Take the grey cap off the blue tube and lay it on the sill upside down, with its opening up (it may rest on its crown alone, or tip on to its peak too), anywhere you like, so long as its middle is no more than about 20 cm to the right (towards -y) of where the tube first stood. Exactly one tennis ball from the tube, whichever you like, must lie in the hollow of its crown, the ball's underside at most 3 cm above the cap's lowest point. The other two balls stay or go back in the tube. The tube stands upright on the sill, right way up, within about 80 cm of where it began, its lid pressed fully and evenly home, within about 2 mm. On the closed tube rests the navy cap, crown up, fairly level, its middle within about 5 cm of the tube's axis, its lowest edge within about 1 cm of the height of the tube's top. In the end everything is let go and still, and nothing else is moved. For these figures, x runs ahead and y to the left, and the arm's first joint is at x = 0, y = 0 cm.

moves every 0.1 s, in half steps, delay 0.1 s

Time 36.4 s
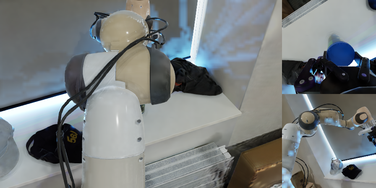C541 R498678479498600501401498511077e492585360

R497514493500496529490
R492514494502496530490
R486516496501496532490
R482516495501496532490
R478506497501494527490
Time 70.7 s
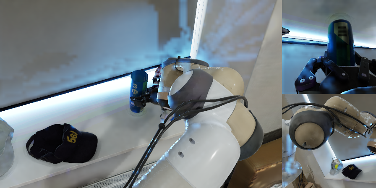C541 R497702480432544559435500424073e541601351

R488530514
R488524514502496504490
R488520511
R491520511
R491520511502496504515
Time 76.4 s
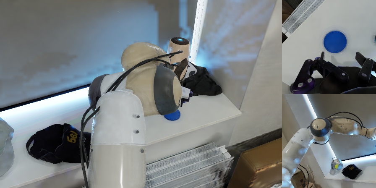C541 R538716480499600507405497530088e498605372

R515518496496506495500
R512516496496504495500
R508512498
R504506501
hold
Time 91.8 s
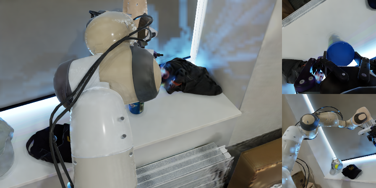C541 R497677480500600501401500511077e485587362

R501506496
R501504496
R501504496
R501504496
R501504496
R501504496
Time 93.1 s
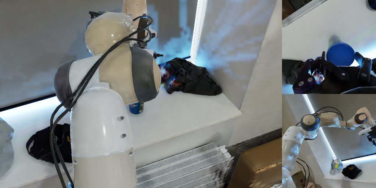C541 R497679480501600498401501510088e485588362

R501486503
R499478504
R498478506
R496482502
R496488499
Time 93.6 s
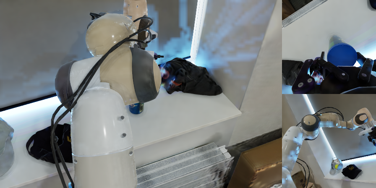C541 R497679480501600499401501510088e485589363

R496494499
R495500497
R493480503502500504500
R493458507507500504500
R496438514509500504500
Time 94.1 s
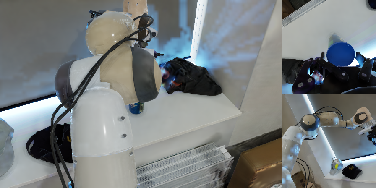C541 R497676481500600501401500510088e485587362

R499426516511500502500
R499446512508500503500
R498470506
R499492502
hold
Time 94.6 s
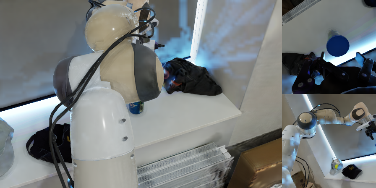C541 R497666483499600506401498510088e486584359

R498506499
R500506500
R500504500
R501504503
R501504503
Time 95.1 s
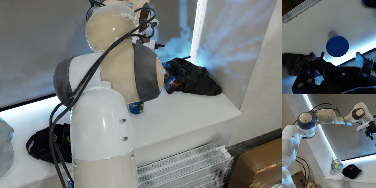C541 R496666483498600506401498510088e486584359

R501504503
R499502504
R499500504
R499498504
R499498504
R499498504
hold
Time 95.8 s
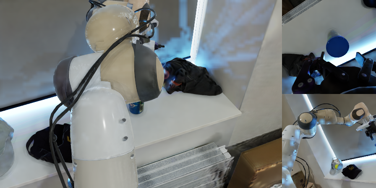C541 R496666483498600505401498510088e486584360

hold
hold
hold
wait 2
R496502481499518497500
R490504464499534497500
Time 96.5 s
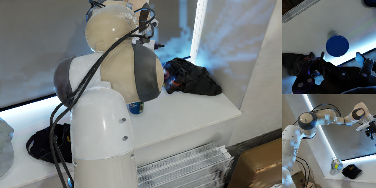C541 R496666483498600506401498510088e486584360

R469502446499546497500
R450498431499550497500
R438490423501552498500
R436488416504552498500
R440488414504554498500
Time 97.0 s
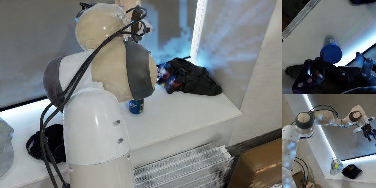C541 R488667477499600503407497536088e482581356

R445490410502554497500
R446492408502554497500
R446494408502556497500
R441496408502556497500
R440500407502556497500
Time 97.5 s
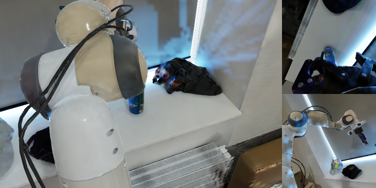C541 R475666466499600502424498565088e477573347

R461500426504540498500
R462504427505540496500
R461508426505544496500
R473506436505534496500
R462510431504536498474
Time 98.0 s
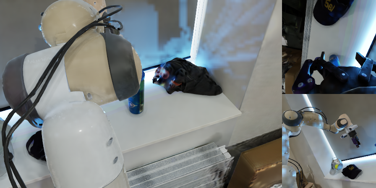C541 R464666456501600501444499583088e475568339

R457514428506540499474
R471512440506532499478
R462516434506532499487
R458520429504536498500
R471516440504528498500
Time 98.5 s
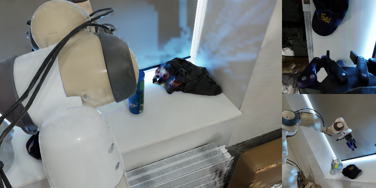C541 R454669448501600501463499593062e474565334

R463522437506530499500
R459528432506536499500
R470524441506530499500
R462528434506530499500
R456528432504534501500
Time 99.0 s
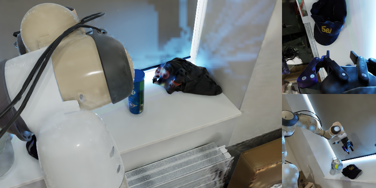C541 R445673440501600500482500598062e472564331

R458526433504534501500
R451530429504536501500
R449534425504538501500
R456530432504532501500
R454530428504534501500
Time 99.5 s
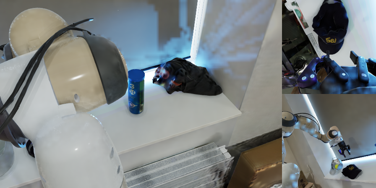C541 R435679431501600499504501600062e470563329

R451532426506536502500
R458526433506532502500
R454528428506534502500
R454528428504536501500
R458526433503532502500
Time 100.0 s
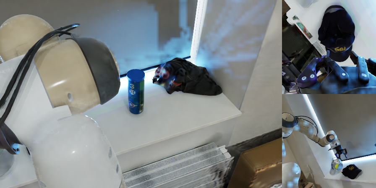C541 R425685422502600499525501597062e467563327

R462522438503528502500
R466518446505522503500
R472514452505520503500
R476512457503516502500
R481510461503514502500
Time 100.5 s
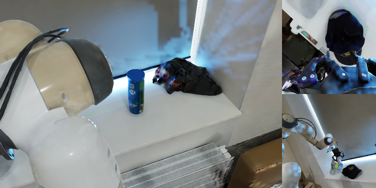C541 R417689414502600499540501592062e465563325

R483508464503510502500
R486510467503510502500
R488510468503508502500
R487510469503508502500
R488510471504508505500
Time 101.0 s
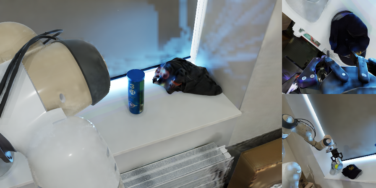C541 R414690411502600498545501589062e465563324

R491510474504508505500
R496508478504506505500
R499506480503504502500
R499506480
R499506480
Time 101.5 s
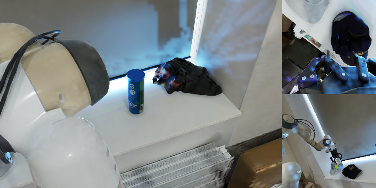C541 R413690410502600498547501588062e464563324

R501506481
R502504482
R504500486
R504494491
R505492496
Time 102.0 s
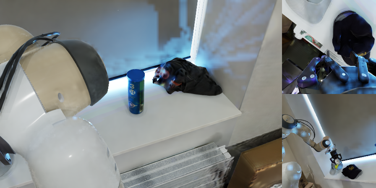C541 R412692408501600499548500588062e464563323

R504492501
R503496502
R502500504
R502502504
R502504504
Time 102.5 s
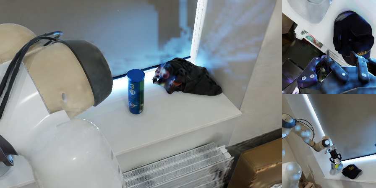C541 R412690407500600500548500588062e466562322

R502504504
R501504503
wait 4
R495532511502500501500
R489558519504498501500
R484572523
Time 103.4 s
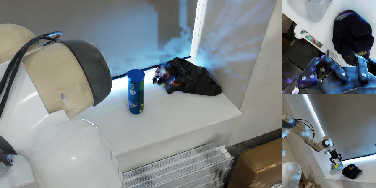C541 R413692408501600500548499588062e465563323

R483586518
R479590510
R478588507
R478584507498500506500
R483576508498500506500
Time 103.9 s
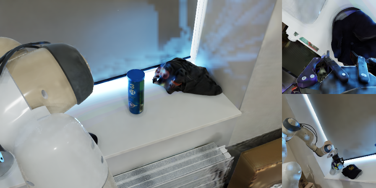C541 R412707409503600503547496588062e457568328

R484570509497500505500
R486556510497500505500
R486546510496500507500
R483534511496500507500
R484524509497500508500
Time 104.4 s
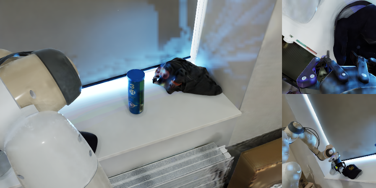C541 R412718409503600502548497588062e451574332

R487518506496500507500
R491514499496502507500
R490510501496502507460
R489508502496500507460
R489506502497500505460
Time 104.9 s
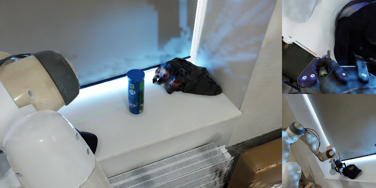C541 R412721408503600501549497587050e450575333

R488504504497500505460
R488504504497500505460
R488504504497500505462
R491504503497500505462
R493506503497500505462
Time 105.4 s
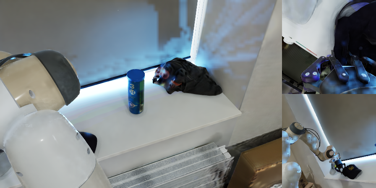C541 R412721409502600501549498587038e450575333

R496506499
R498506499
R499506497
R502506497
R506484492497500498490
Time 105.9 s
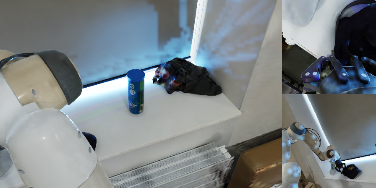C541 R411721409500600500549500587038e451575334

R512462486495500497490
R507414490
R503368495
R504326498
R508350496
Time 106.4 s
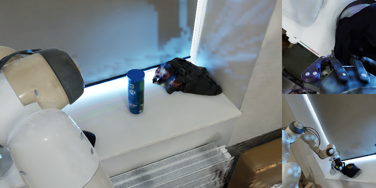C541 R410714409500600497548502588037e453573332

R512344489
R517344485
R520330484503504495490
R522322488503502495490
R524320489505500496490
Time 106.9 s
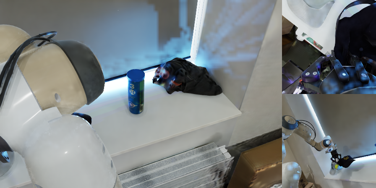C541 R409689410500600497547503588037e463564324

R536336500505500496490
R545354508505500496490
R559382523503500495490
R572404533
R584432547503498495490
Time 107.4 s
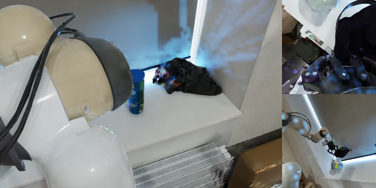C541 R412663413499600499546502589037e474559318

R594452553503496495490
R592464549503494495490
R592472549502494494490
R591478551502494494490
R593482555502496494490
